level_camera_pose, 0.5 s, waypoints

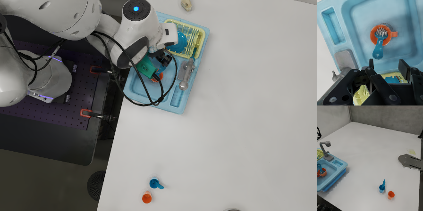R 0 882 233, 15 98 -11, -79 18 59, 52. Camera 1053, 0 100 6, 100 0 0
R500720308515598489421518559052

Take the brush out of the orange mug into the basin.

R503725304519597518433500574052
